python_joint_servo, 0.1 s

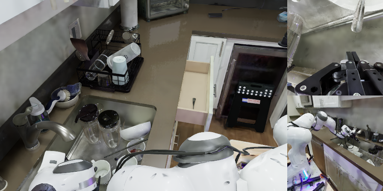R joints 43 75 -50 -75 -3 149 67, 817 19 -30, 44 -62 -66, 63 73 -27, 4. Camera 355 447 764, 18 -75 -64, -97 -24 0
arm.servo_j([0.754, 1.302, -0.874, -1.306, -0.054, 2.603, 1.167])
arm.gripper.move(0.004)

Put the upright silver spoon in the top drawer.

arm.servo_j([0.789, 1.279, -0.847, -1.468, -0.022, 2.833, 1.213])
arm.gripper.move(0.039)
